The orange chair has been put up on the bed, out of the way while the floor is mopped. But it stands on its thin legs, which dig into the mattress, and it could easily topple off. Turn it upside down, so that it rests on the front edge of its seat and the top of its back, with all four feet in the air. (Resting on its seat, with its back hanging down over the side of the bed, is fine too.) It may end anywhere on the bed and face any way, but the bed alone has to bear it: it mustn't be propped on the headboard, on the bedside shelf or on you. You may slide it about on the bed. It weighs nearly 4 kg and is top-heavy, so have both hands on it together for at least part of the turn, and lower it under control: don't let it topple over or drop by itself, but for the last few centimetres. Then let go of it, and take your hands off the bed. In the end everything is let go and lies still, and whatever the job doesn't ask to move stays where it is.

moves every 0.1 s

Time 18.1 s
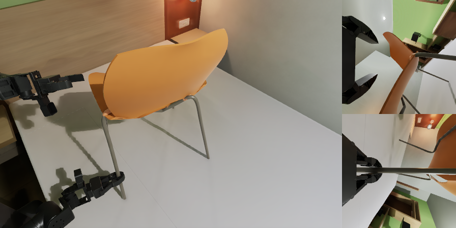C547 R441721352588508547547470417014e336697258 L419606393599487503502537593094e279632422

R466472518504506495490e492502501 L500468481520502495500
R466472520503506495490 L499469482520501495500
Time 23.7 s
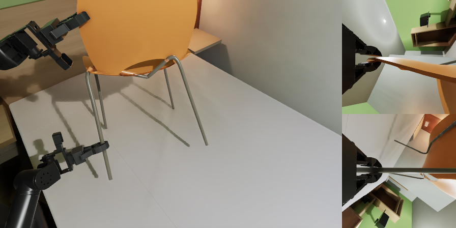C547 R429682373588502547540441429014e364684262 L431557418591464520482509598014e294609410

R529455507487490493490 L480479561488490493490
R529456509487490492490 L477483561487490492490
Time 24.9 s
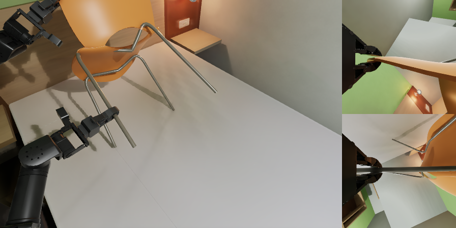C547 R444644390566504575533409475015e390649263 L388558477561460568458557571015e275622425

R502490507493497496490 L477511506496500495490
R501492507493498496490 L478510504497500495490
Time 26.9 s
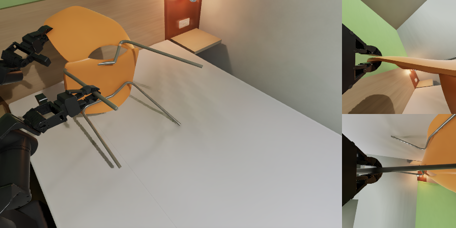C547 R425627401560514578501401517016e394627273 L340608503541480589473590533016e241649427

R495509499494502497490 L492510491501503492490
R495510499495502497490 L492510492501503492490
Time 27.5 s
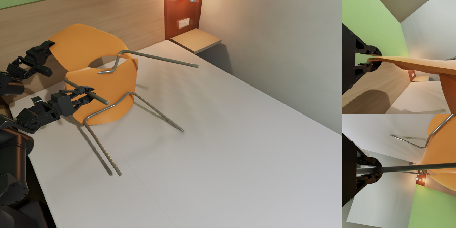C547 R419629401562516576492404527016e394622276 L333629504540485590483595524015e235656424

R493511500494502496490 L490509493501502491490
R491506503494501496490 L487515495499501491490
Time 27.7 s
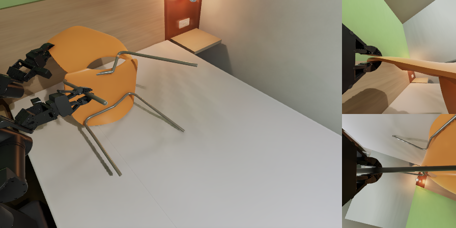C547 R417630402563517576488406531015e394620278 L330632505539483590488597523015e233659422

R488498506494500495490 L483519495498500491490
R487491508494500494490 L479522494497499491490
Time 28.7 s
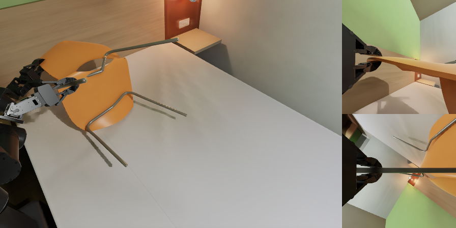C547 R400625412557512581464415538014e391610287 L307655503525484596508599515014e223672411

R511505497500504502490 L509497493501503499490
R511505497500504502490 L509496493502502499490
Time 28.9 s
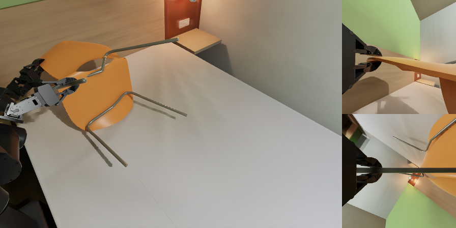C547 R400625412557512581464415538014e391611287 L307655503525484596508599515014e223672410

R511505497501503502490 L508496494502502499490
R510505497501503502490 L508496494501503499490
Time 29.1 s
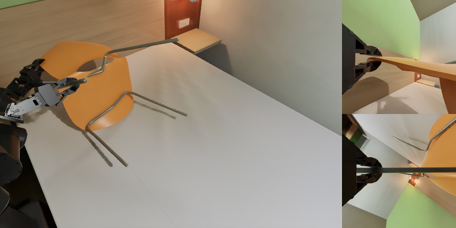C547 R401625412558512581465414538014e391611287 L307655503525484595508599515014e223672410

R508504497500503502490 L508496494501503499490
R506503498 L505497495
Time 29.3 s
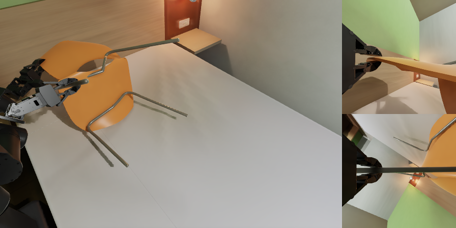C547 R402625411559512580466414538014e391611287 L308654503526483595508599515014e223672410

R504503499 L504498496
R502502499 L503498497
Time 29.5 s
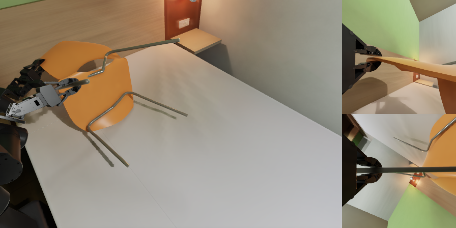C547 R403625411559512580467414538014e391611288 L308654502526483595509598515014e223672410

R501502499 L503498498
L502499499
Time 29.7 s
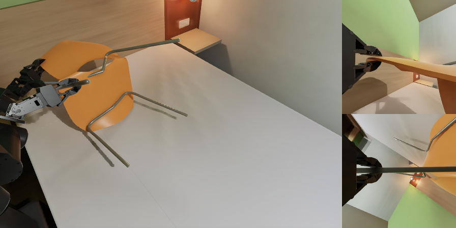C547 R403625411559512580467414538014e391611287 L309654502526483595509598515014e223673410

L502499499
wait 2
R495500502499499498490 L496505497500499499490
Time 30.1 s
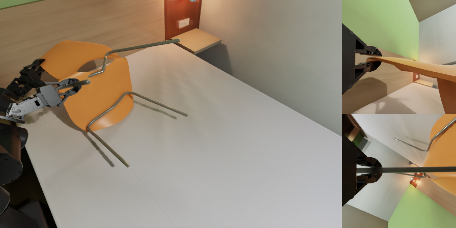C547 R403625411560512579467414538014e391611288 L309654502526482595509598516014e223673410

R491499503499498496490 L490511495499498497490
R481497506498496493490 L479523491498497494490
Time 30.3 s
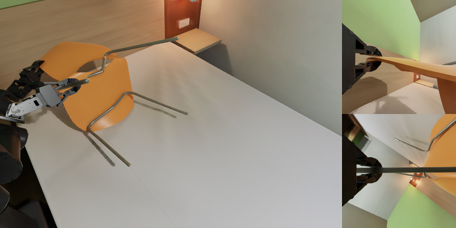C547 R401625411559511580464415539014e391610288 L306657500524482595512598515014e222675407

R474495508497494491490 L472532489497495491490
R468493511497493490490 L468539486496494490490
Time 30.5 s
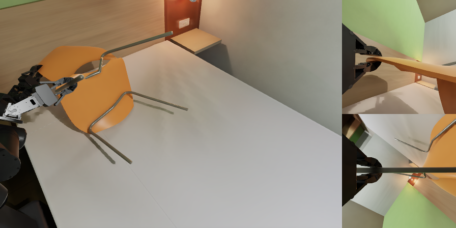C547 R397625413557510582457418539014e390608290 L300664498520483597518597514014e220680401

R466492512496493489490 L467542485496494489490
R465492514496492488490 L468544485496493490490
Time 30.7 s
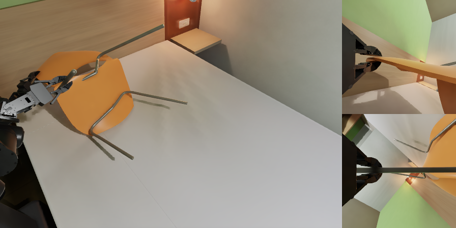C547 R390624415554509584450423540014e388605292 L294674495514485598525596511014e219685393

R465493515496492488490 L470544484495493490490
R465494515496493488490 L473544484496494490490
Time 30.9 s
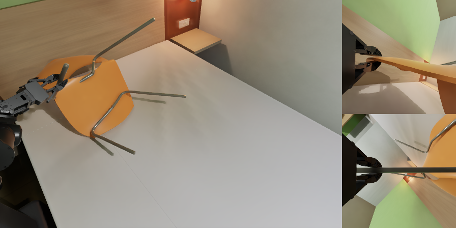C547 R384624418550508586442429540014e387602295 L289684491509488599531595509014e219690384

R464496515496493489490 L475544484496494490490
R465498513496493489490 L478545483496494490490
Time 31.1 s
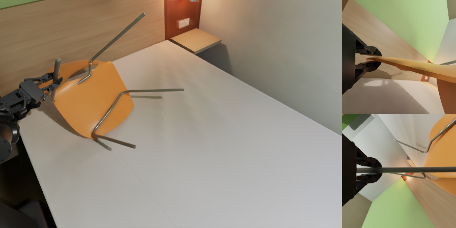C547 R378624421547507588436435540014e384600299 L284694488504491600538592507014e220693376

R465500512497493488490 L480545483497494489490
R464503510497493488490 L482545483497494490490
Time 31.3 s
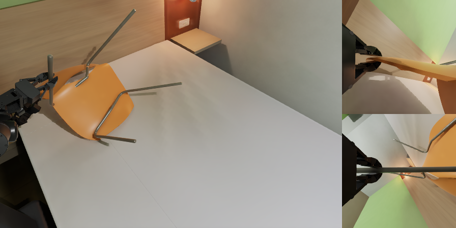C547 R371626423544507590429441539014e382597302 L281704484499494600545589505014e221696368

R464504509497494489490 L484545483497494490490
R466506507497495489490e490498516 L486542483498495491490
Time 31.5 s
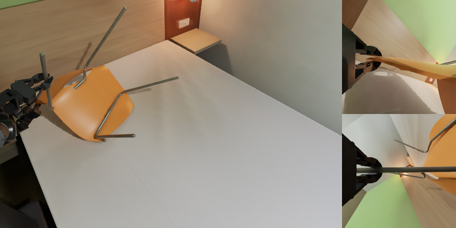C547 R364628425541506591423448538014e379596306 L278714480495498600551586504014e223697362

R467507506498495490490e492502514 L488541484498495491490e502502487
R471509503499495492490 L491537486499495492490e500500496
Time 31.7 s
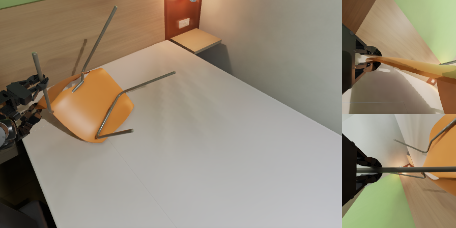C547 R358630426538505592419454536014e377597309 L276724476492501600557582504014e224698359

R474510501499496492490 L492533488500496494490
R477511499500497493490 L494530490501497495490
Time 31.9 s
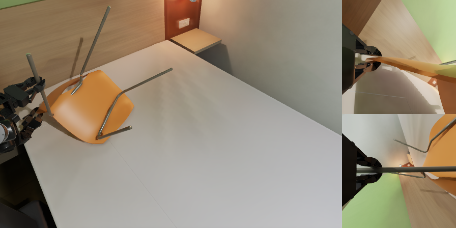C547 R353633426536504593416459535014e375597312 L275731473490502599561579504014e225698357

R478512498500497493490e497511510 L495530490501497495490
R482512497500497494490e502516506 L496526493501497495490e501500510
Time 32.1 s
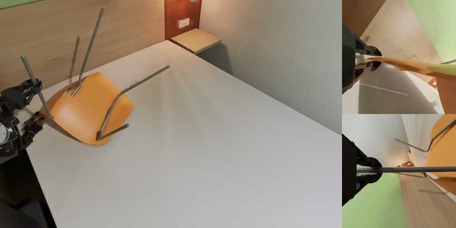C547 R348635426534502594413464532014e374599314 L275738469488503599564576505014e226698357

R485513496500498496490 L496523495501497496490e499499515
R491510496500500497490 L497513500502498498490
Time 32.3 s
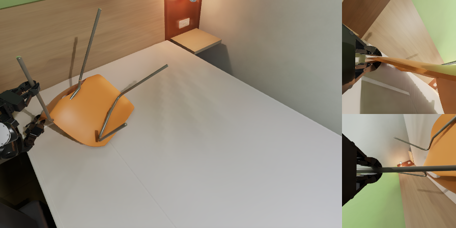C547 R345637425533501594411466531015e374601315 L275742468487502599567574507014e226698359

R495508497e505514500 L496509501
R497506498e508513497 L497507501e498499508
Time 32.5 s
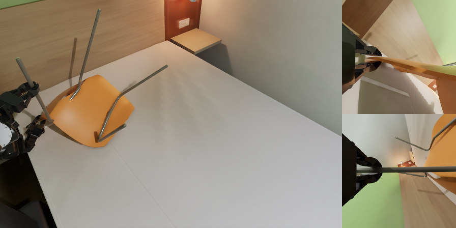C547 R344638425533500594411467531014e375603316 L275743468486501599568573509014e227698360

R499504499 L497504501e496498508
R499503499 L497503501
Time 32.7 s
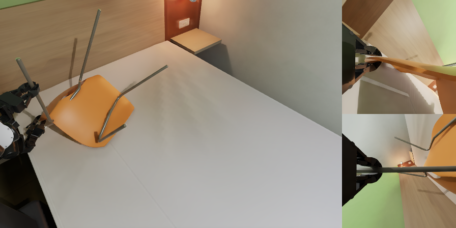C547 R344638425533500594411467531014e375604315 L275743468486501599568573509014e226698361

R499503499 L497503501
R499503499 L497503501
R499503499 L497503501
R499502499 L497502501
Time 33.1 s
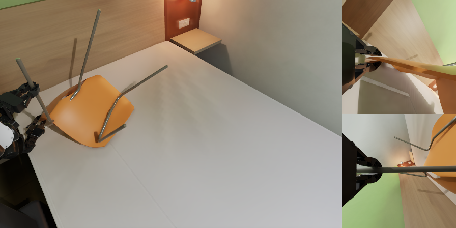C547 R344638424533500594411466531014e375604315 L275743468486501599567573509014e226698361

R499502499 L497502501
L498502501
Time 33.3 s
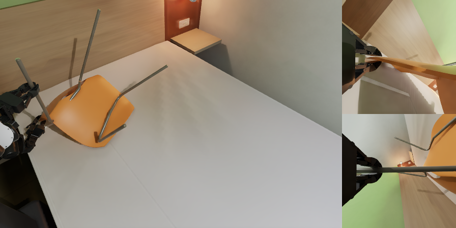C547 R344638424533500594411466531014e375604315 L275744468486501599567574508014e226698361

L498501501
L498501501
L498501501
L498501501
L498501501
L498501501
L498501501
L498501501
R500501500500499499526 L498501501499500500526
R500501500500499499526 L498501501499500500526
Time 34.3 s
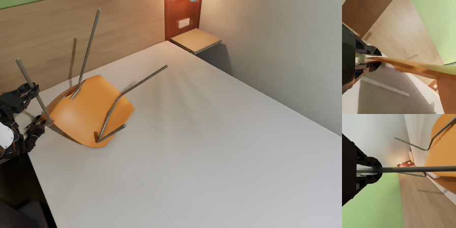C547 R344639424533501594411467531023e376604315 L275743469486501599567574509022e226698362

R501500500500500499523 L498501500499500500523
R500496501501500500510 L500503498499500500510
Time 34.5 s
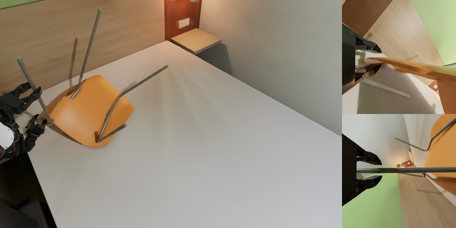C547 R344640424533502594411467532038e376604315 L274743469486501599567574509037e226698362

R500496501 L500503498
R500497501 L500502498
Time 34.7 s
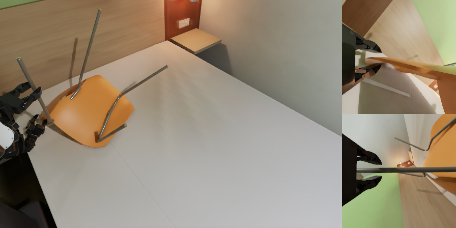C547 R344640424533501594411467531040e376604315 L274744469486502599567574508038e226698362

R500498501
hold
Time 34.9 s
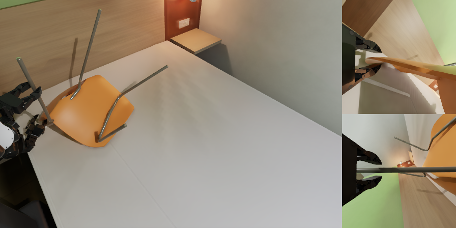C547 R344639424533501594411467531040e376604315 L274744469486502599567574508038e226698361

R497499494500499500540 L502502493499501499508
R494499488500498500540 L504503487498502499508
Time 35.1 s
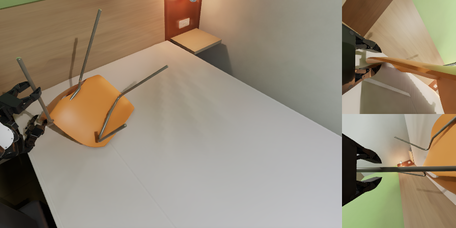C547 R343639423532500595411467530057e376604315 L275744467487502599567573507042e225698360

R492501478499497500540 L506504475496504499506
R489502470498497500528e516508481 L508504467495505499500e480494493
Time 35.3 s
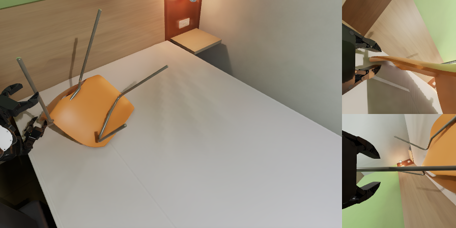C547 R341638418529501596410468528082e378604312 L276745462489506599568573503045e222697358

R489501466499496500516e520511477 L509504460494505498500e476492493
R489501465500496502508 L511500459495507498500
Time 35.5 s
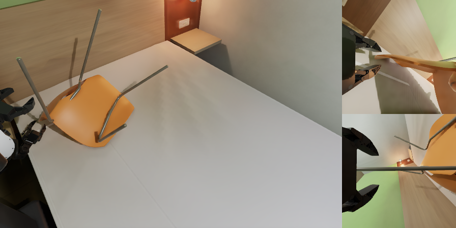C547 R339638411527500596409467525093e382605307 L278745454493510599569572497046e218696357

R495502463501495499500 L512495453493508495500
R500504462501494496500 L511491448491509494500
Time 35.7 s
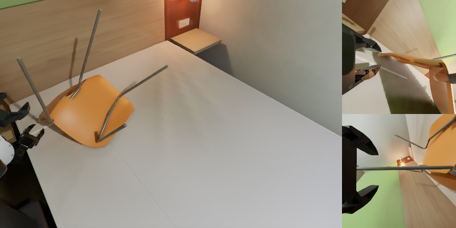C547 R338638404522499597408468521095e384606302 L280744444499515599572569490046e213693352

R506505464502495495500e518505464 L512484449491509492540
R505504466502495494500e516507464 L512480451491508491540e469482490
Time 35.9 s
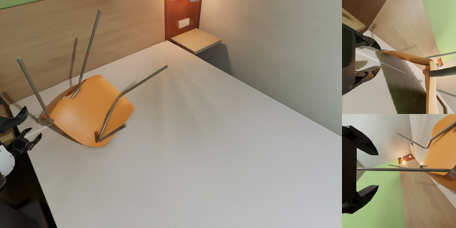C547 R338638397518495598405472516095e387606296 L283741434506522597575564481062e207690349

R505506474500497497500 L509481464493505492540e477486497
R502504481500498498500 L507484475495504494522
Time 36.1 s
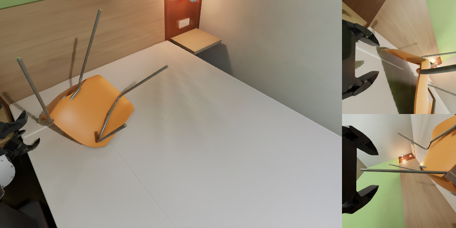C547 R339638392516494599405473514095e389607291 L285738427511526596577558475087e203688348

R500502491 L503492488497502497510
R501503497 L500498496
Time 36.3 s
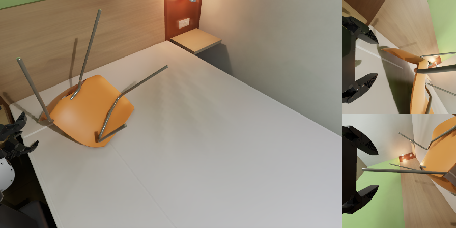C547 R339638390516494599404474514095e390607289 L285736425512528595578557473094e201687347

L500500501
hold
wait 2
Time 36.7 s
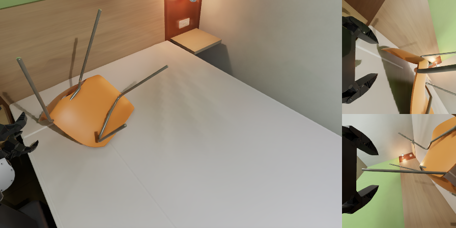C547 R339639390516494599404474514095e390607289 L285736425512528595578557473094e201686347

hold
hold
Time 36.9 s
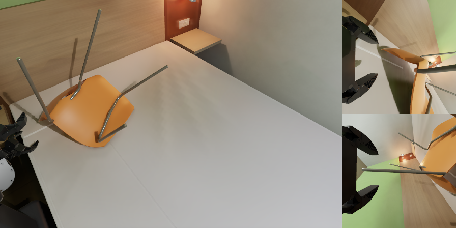C547 R339639390516494599404474514095e390607289 L285736425512528595578557473094e201686347

hold
hold
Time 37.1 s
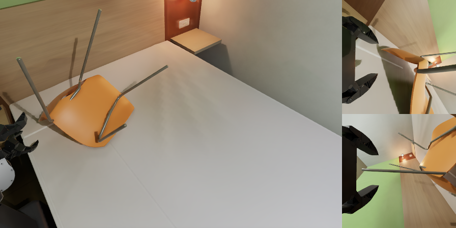C547 R339639390516494599404474514095e390607289 L285736425513528595578557473094e201686347

hold
hold
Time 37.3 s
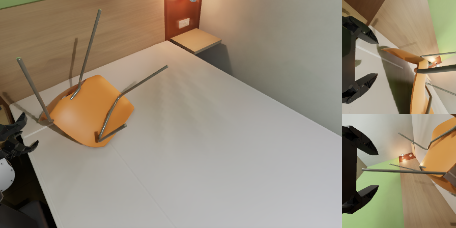C547 R339639390516494599404474514095e390607289 L285736425513528595578557473094e201687348

hold
hold
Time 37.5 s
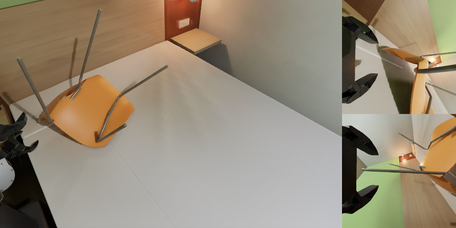C547 R339639390516494599404474514095e390607289 L285736425513528595578557473094e201687348

hold
hold
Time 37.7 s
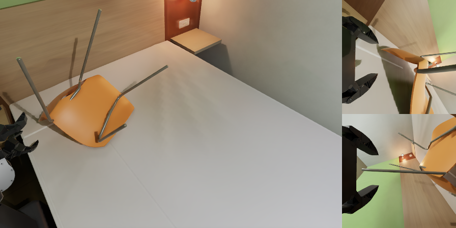C547 R339639390516494599404474514095e390607289 L285736425513528595578557473094e201687348

hold
hold
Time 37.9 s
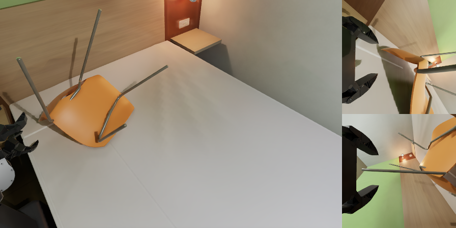C547 R339639390516494599404474514095e390607289 L285736425513528595578557473094e201687348

done
